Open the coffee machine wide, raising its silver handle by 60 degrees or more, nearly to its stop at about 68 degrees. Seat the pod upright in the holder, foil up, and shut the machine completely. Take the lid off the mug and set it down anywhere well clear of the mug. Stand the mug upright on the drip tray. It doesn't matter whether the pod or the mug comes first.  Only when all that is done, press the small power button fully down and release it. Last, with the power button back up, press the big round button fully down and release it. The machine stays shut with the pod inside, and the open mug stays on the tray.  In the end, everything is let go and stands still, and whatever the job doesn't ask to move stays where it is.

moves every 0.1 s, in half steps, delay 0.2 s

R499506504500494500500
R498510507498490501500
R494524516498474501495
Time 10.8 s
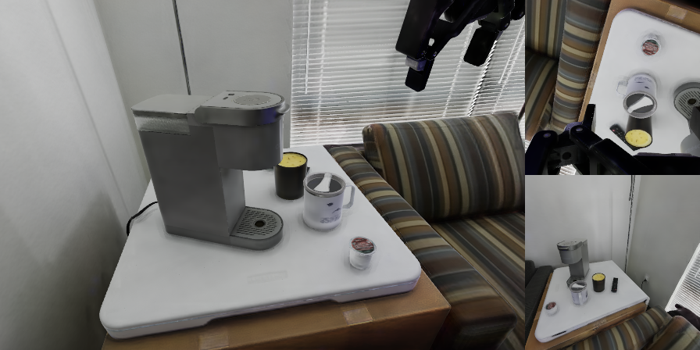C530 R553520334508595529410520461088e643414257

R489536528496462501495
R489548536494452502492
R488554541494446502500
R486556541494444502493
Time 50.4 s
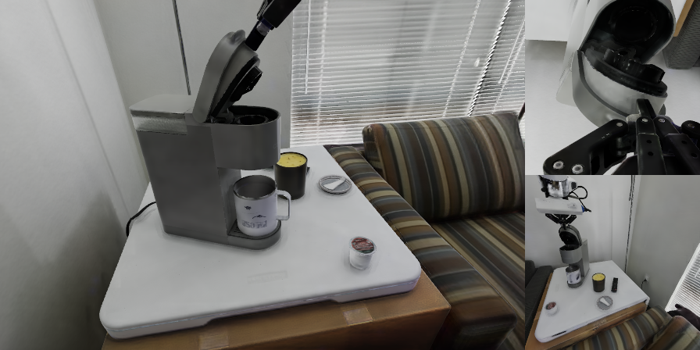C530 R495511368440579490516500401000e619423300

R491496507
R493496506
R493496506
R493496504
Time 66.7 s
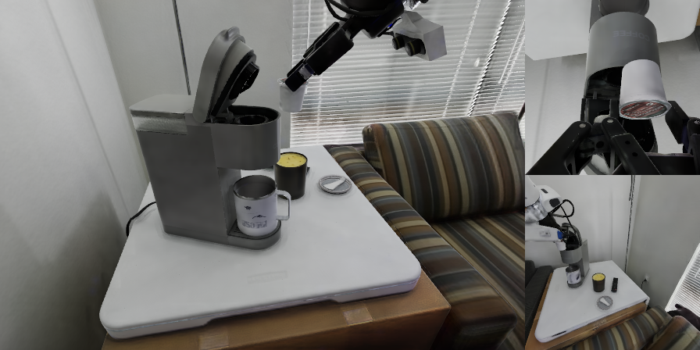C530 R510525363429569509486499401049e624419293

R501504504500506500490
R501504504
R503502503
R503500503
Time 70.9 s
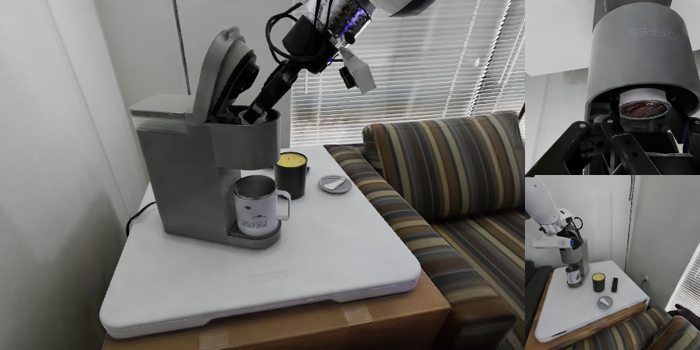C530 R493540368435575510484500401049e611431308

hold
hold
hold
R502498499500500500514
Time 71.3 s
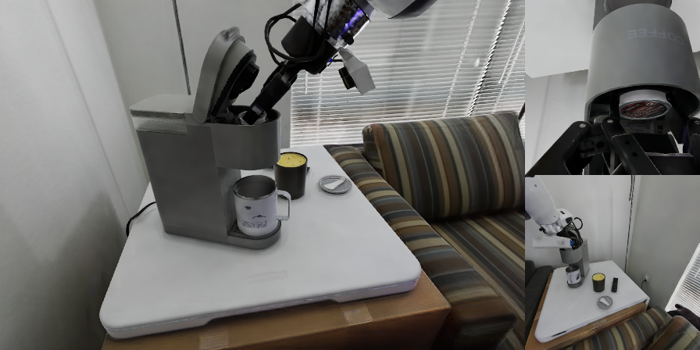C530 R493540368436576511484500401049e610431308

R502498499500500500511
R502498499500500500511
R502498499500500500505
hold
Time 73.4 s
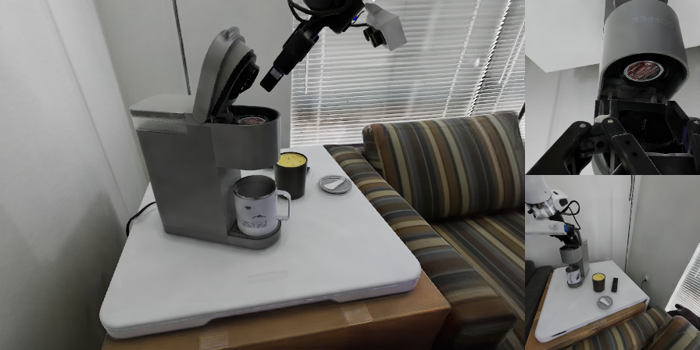C530 R503523368439578514480502402047e619422296

R483414492491494467482
R478442504491492475486
R478466512491492482500
R482492511492494488500
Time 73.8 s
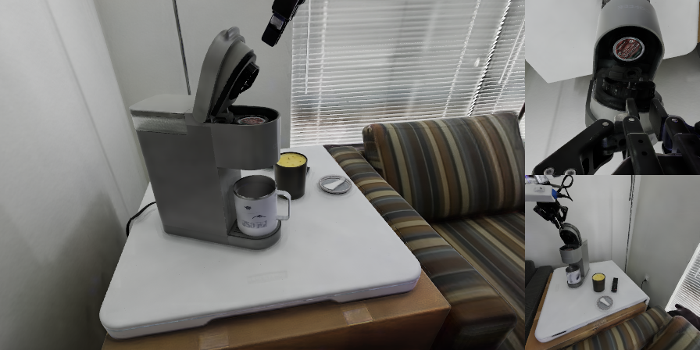C530 R502507365452587511481502402018e622418289

R484506511493496491500
R487514506495496495500
R488514503495498497500
R490512503495498497500
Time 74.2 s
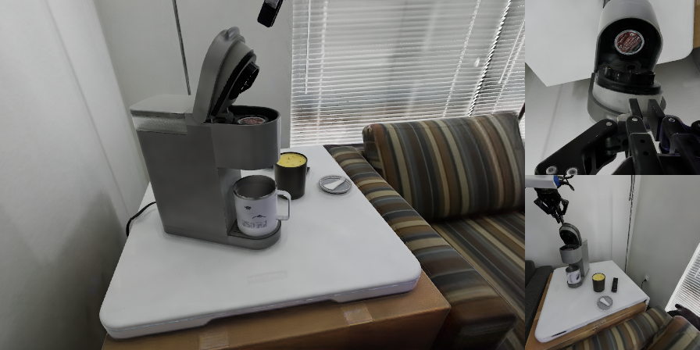C530 R501504366456589510482502402014e622419290

R490510503495498497500
R492508502
R495506504
R497504503
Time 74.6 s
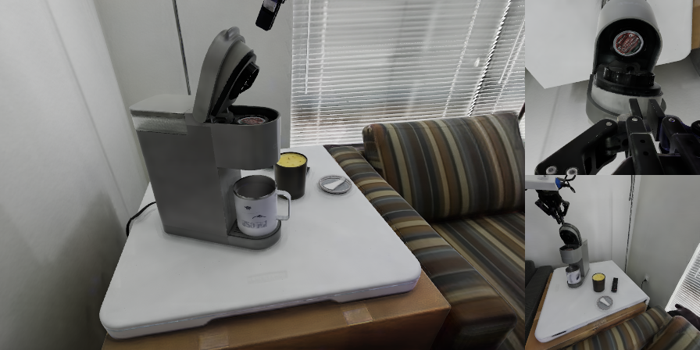C530 R500505366457590508483500401014e621419291

hold
hold
hold
hold
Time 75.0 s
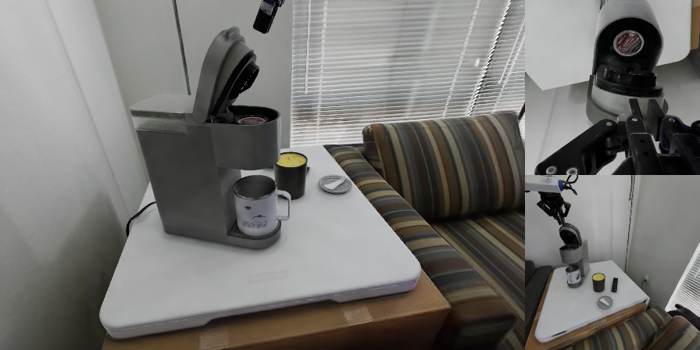C530 R500506366457590507483500401014e620420292

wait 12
R496494499500496500500
R490490501499492498500
R471476506501482496500
R451462511500474494500
R425460521498476494500
R403466531498482494500
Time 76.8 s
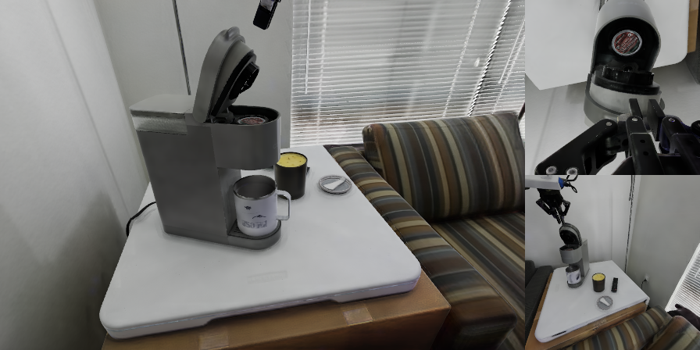C530 R499502366459591505489501401014e619421293

R415484530497488497500
R410500533496500495500
R406510536496510493500
R411526533496512493500
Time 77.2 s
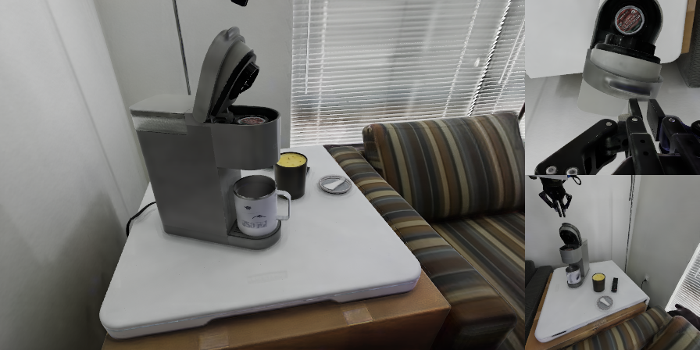C530 R490497368462593503496501400014e613425298

R419544529496510493500
R450554520495504491500
R477556515495498491500
R512542505497492488500
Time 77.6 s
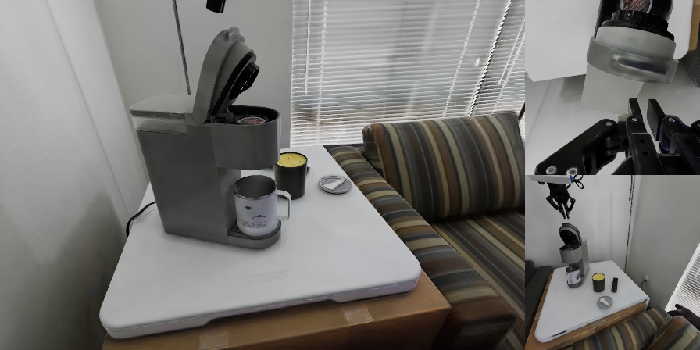C530 R481501370467594504492501400014e606431303

R538530496498486486500
R555520487498480484500
R567520481499478482500
R576524481499480482500
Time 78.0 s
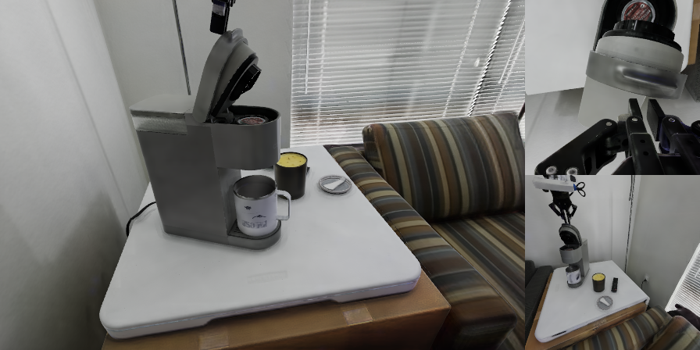C530 R485507370474597501497500400014e604433305

R577528479501484481500
R573536478499488482500
R569542479500492484500
R561546481501494487500
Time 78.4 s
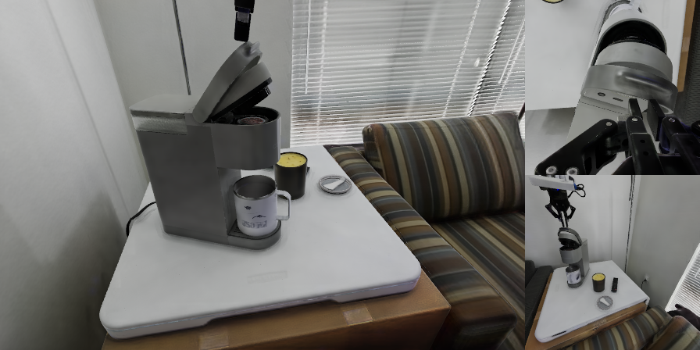C530 R495510367484599500504500400014e606431304

R553550483499496490500
R544548486500496494500
R534544489
R527542493
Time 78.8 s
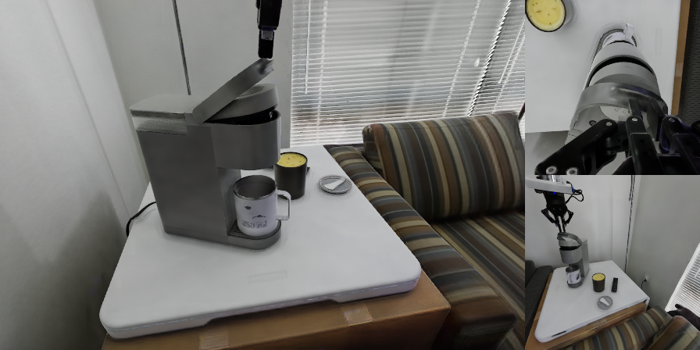C530 R503516365492600499505499400014e608429302

R521542494
R518544497502496506500
R516544498502496506500
R512544497502496506500
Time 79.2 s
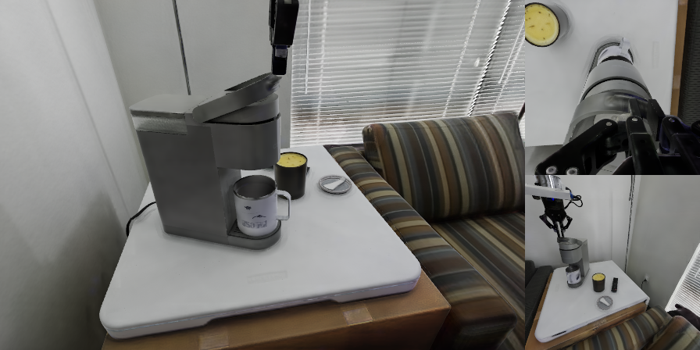C530 R507522364494600499505499400014e609428301

R505544496502496506500
R503542497502498506500
R503546497
R503550497
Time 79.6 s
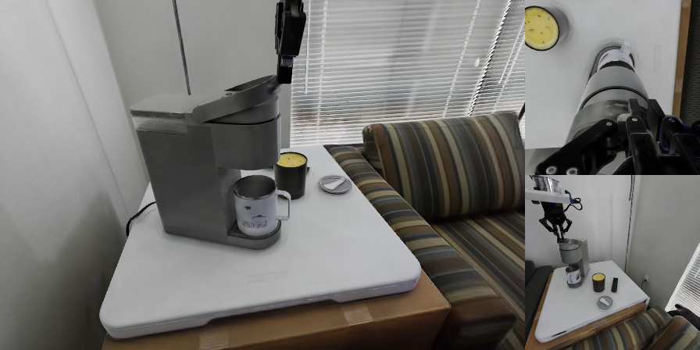C530 R508524364493600500505500400014e610427300

R503554497
R503556497
R501560498
R501562498
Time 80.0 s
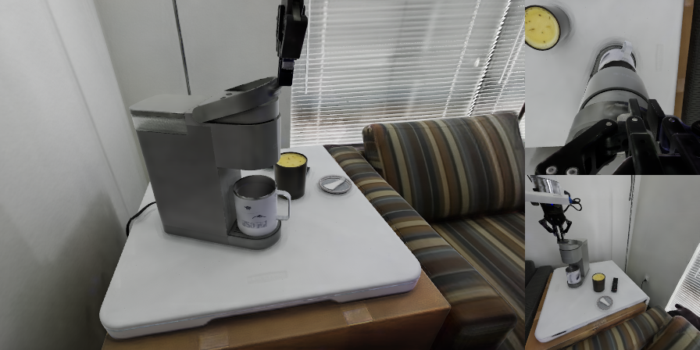C530 R509525363492600501505501400014e611426300

R501566498
R501568498
R501570498
R499568498
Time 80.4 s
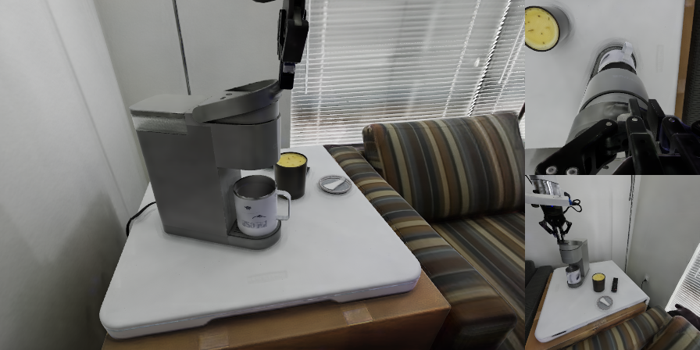C530 R509527363492600501505501400014e611426300

R498568499
R498564499
R496560499
R496554499
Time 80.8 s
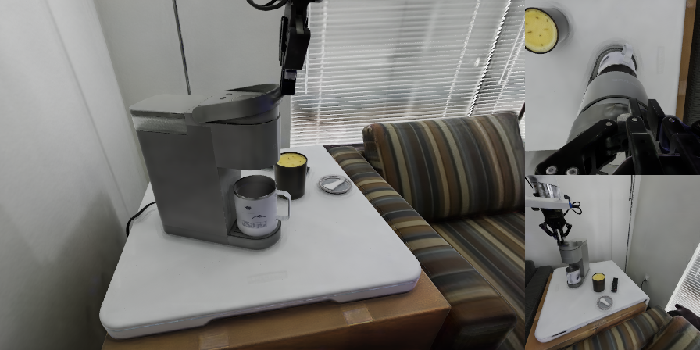C530 R510529363492600501505501400014e611426300

R494548500
R492542500
R490536501
R488528501
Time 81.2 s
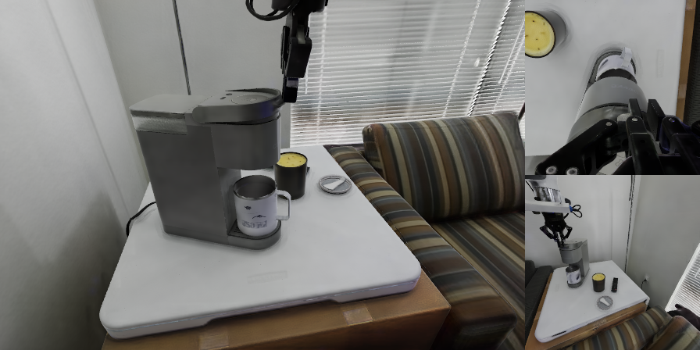C530 R511534363493600500505500400014e610427301

R488512501
R488512501
R488512501
R488504501
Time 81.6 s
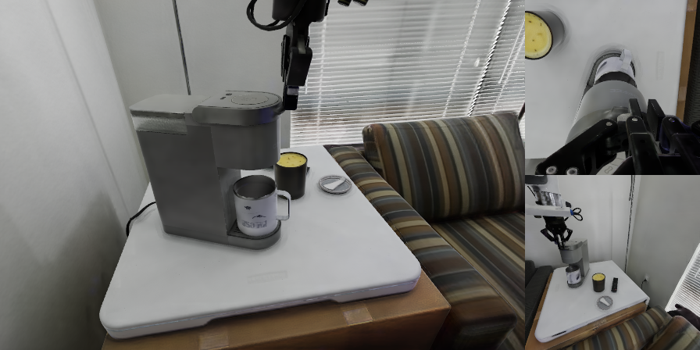C530 R511534363493600500506500400014e610428301

R488496501
R488472501
R488448501
R470424512
R454402521
R430410534498508501500
R414434540497516497500
R422466534496518495500
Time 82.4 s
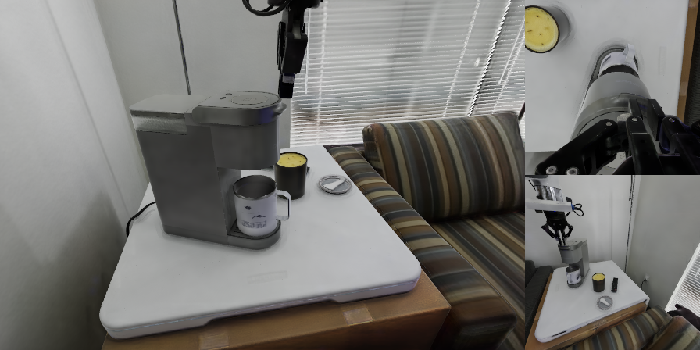C530 R507526366491600501506501400014e608429302

R421496538496526493490
R426508539496530493490
R432506539498532492494
R446498531498526492500
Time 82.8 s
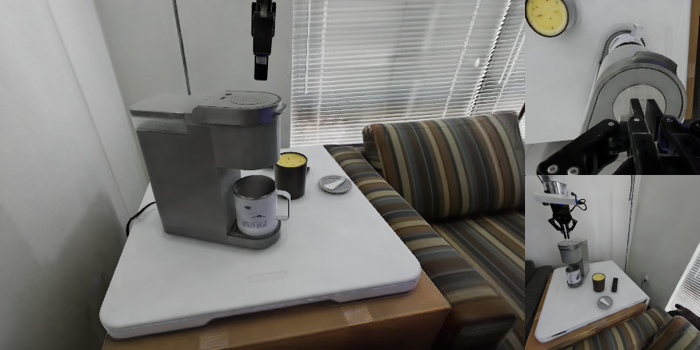C530 R497525370493600500496500400004e602435307

R454492527500522494500
R459486524500520494500
R465482522500520494490
R467482517501518496495
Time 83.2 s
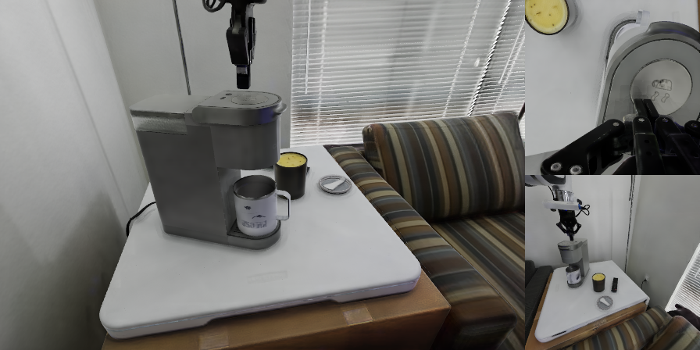C530 R490529374495600500486499401005e595444311

R473482516501516496500
R478482512499514496500
R480480512499514496500
R480480512501514496500
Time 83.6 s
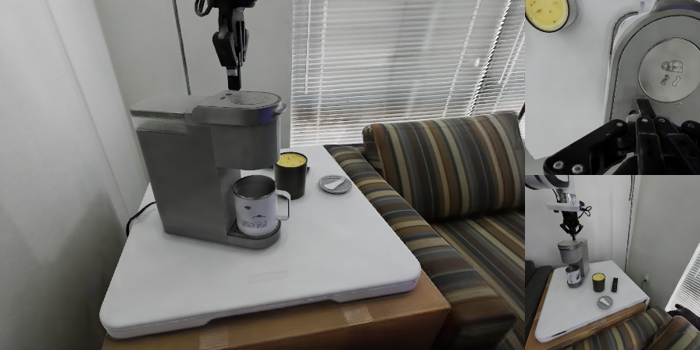C530 R487530376496600500480499402000e591450312

R480480510501512496500
R485478506501510496500
R490476503501508496500
R494474502501506498500
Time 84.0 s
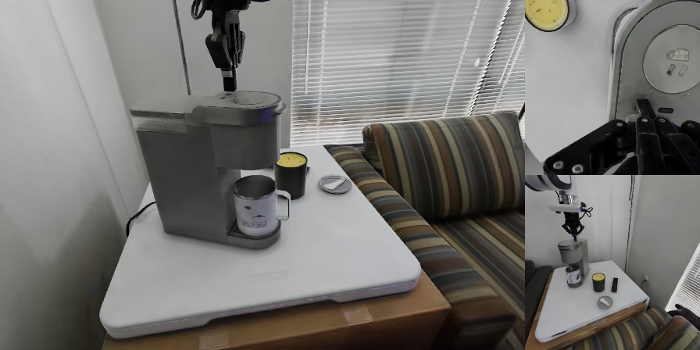C530 R484530378497600500476499403000e588454313

R498474501501506498500
R500474500501506498500
R500474500501506498500
R500478500
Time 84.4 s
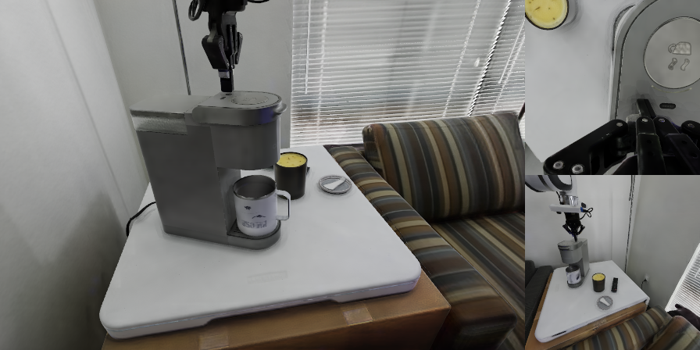C530 R484530378497600500475499403000e587455313

R500486500
R500494500
hold
hold
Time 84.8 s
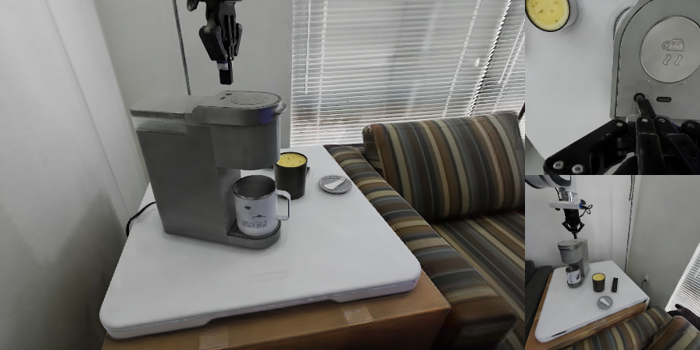C530 R484527378498600501473500404000e587456313

hold
hold
hold
hold
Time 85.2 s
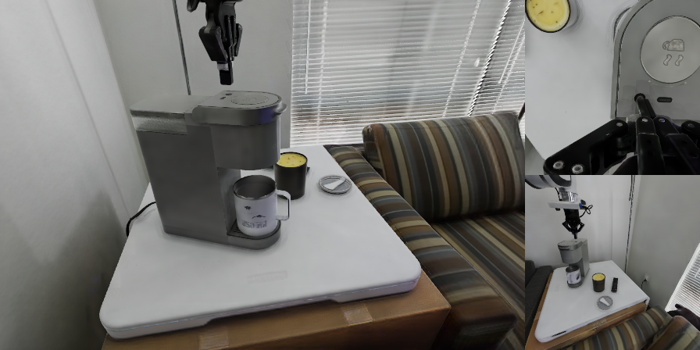C530 R484527378499600501473500404000e586456313

hold
R499502498
R499504498
R499510498
R498516499
R498522499
R498524499500502500500
R498524499
R496522499
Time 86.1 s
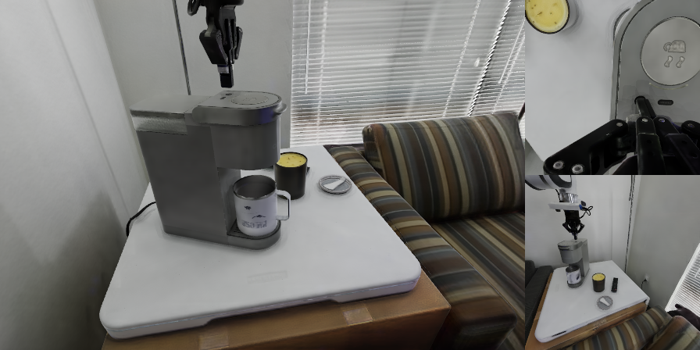C530 R484529378499600500473500404000e586457313

R496520501
R494518502
R495516504
R495516504
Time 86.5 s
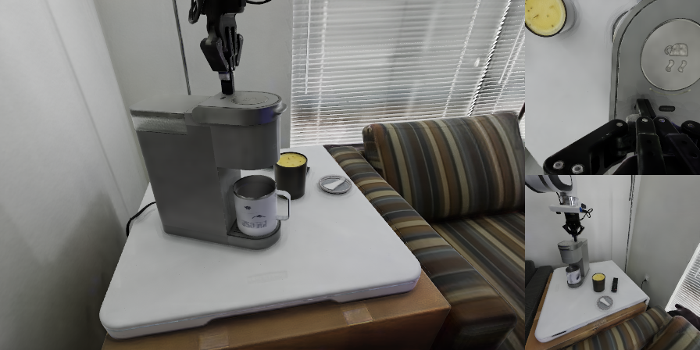C530 R484531377500600499472499404000e586457314

R495516504
R495516504
R495516504
R496516501
R500516500
R501516498
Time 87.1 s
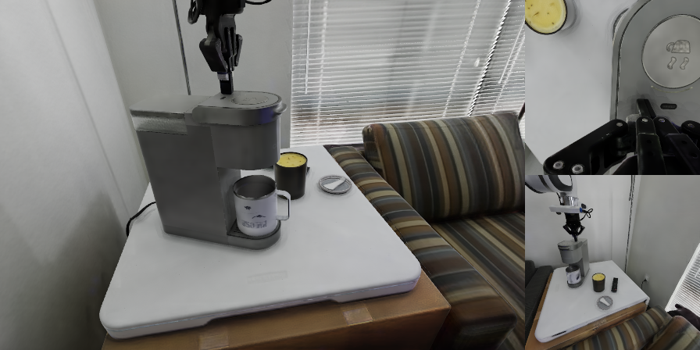C530 R483531378499600500472500404000e586457313

R501516498
R501516498
R501510498
R501504498
R503490497
R505474495
R519470480
R537464467
R553470452
R564474445
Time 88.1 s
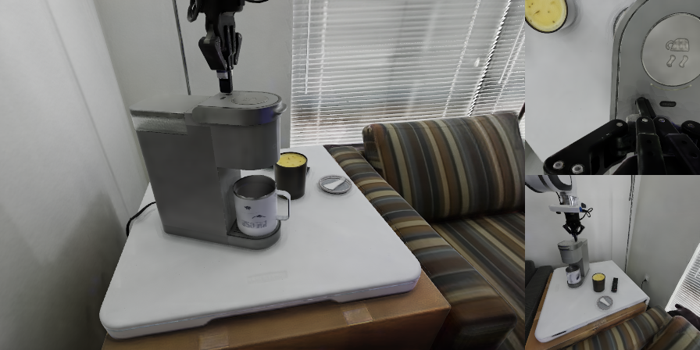C530 R484530377498600501472500404000e587455312

R568480444
R563492451
R553502458
R542506466
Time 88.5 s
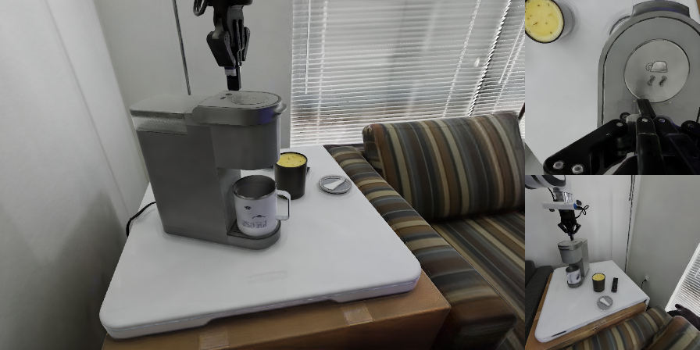C530 R489529372499600502473502404000e591446309

R530508473
R521506480
R514506484
R513502486
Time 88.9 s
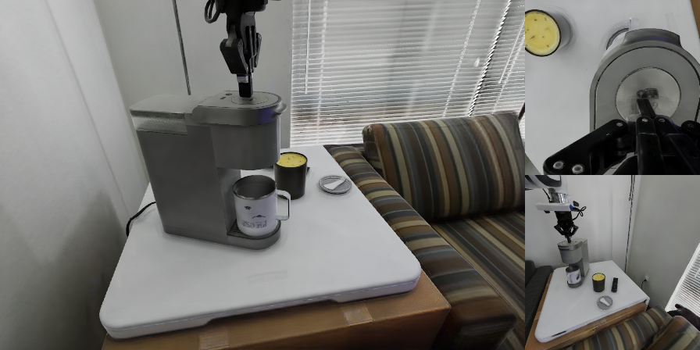C530 R493532370500600502473502404000e594442307

R513506486
R513512486
R513514486
R513516486494500502500
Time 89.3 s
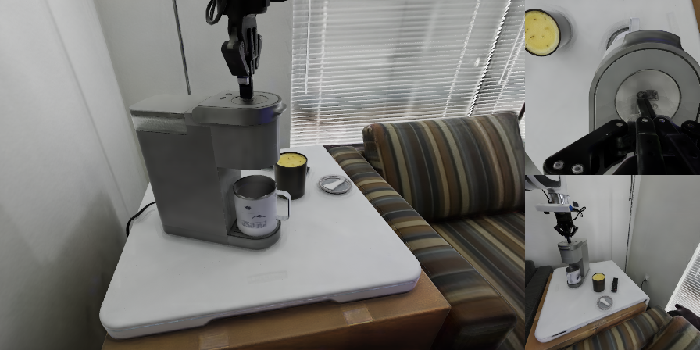C530 R493532370499600503473503404000e595441307

R513516486494500502500
R513516486494500502500
R513516486494500502500
R513516486494500500500
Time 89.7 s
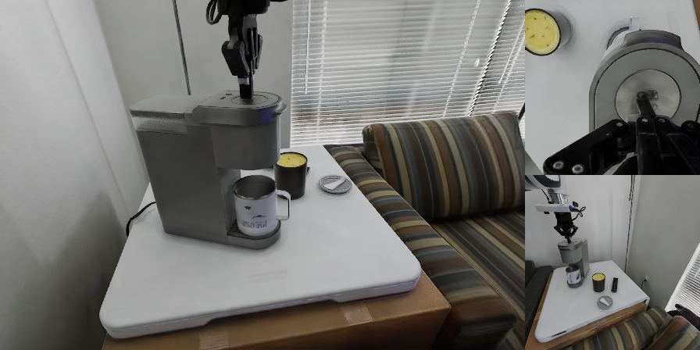C530 R493532370499600503473503404000e595441307

R513516486494500500500
R513516486494500500500
R513516486494500500500
R513516486494500500500
R513508486494500500500
R513502486494500500500
R513482486494500500500
R515462486494500500500
R530446479494500500517
R547432475494500500517
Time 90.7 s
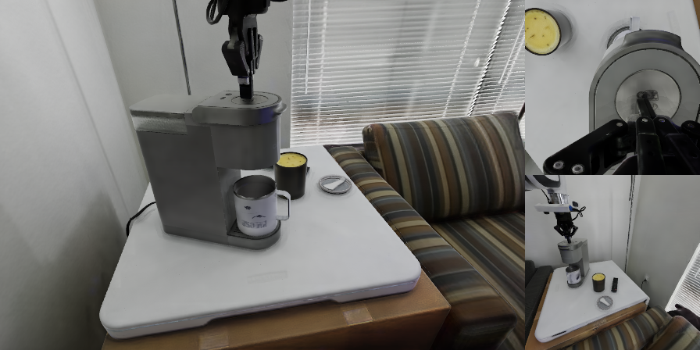C530 R493531370498600503473503404000e596440307

R568428469492500500538
R585432462492500500529
R575450463491498498521
R574456459493496498535
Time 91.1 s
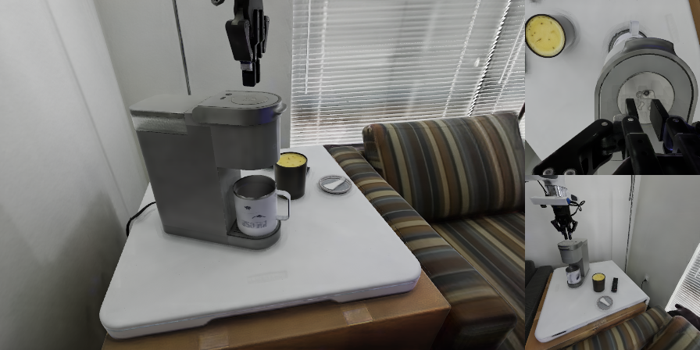C530 R498524369498600503471503404030e599436304

R569462458494496500526
R566466459494494500524
R553470465494494500517
R547472468494494502525
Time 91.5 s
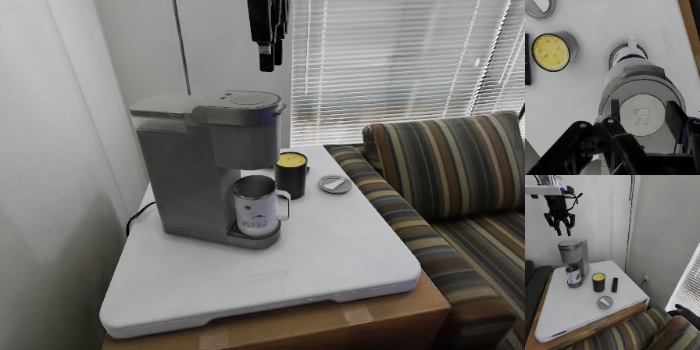C530 R506519367499600503470502405057e605430301

R542476472494496502517
R538478473494496502515
R534478474494496502505
R530478475495494504500
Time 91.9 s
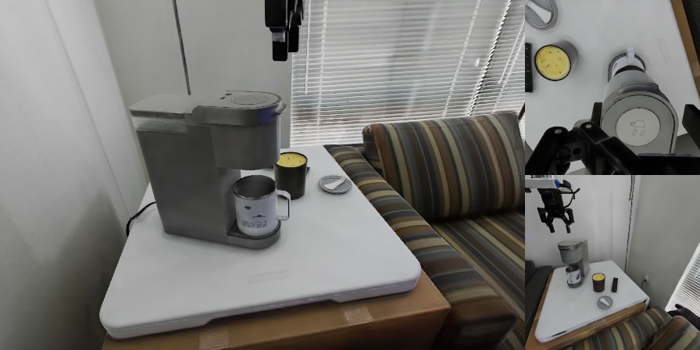C530 R511517365500600503470502405083e609426298

R527480476495494504500
R525480479495494504505
R525480479495494504505
R521482480495496504505
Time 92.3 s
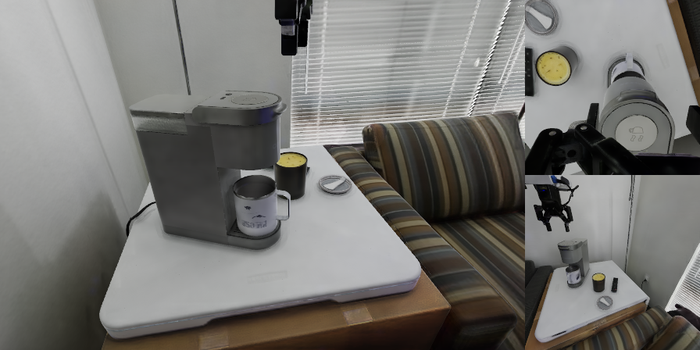C530 R513515364500600502471502404083e611425296

R517484481497496503500
R514488482497496503500
R510488483497494503500
R508490485497494503500
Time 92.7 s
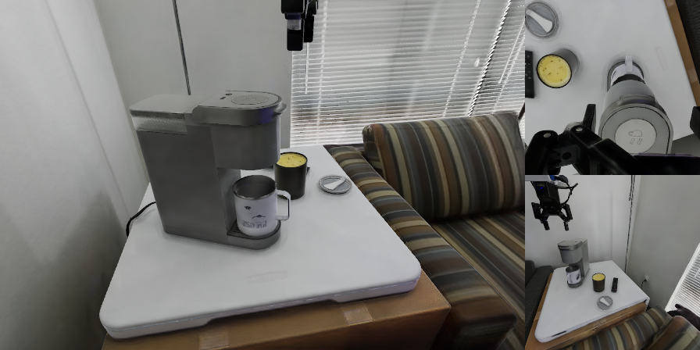C530 R515514363500600502470502404088e613424295

R506488486497496503500
R505490488
R504492491
R502496493
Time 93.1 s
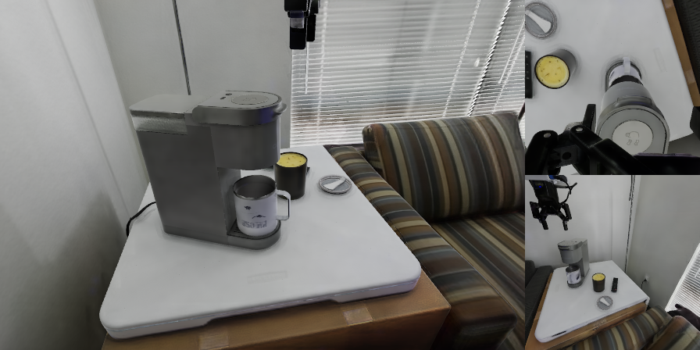C530 R516514362499600501472501404088e614423295

hold
hold
hold
hold
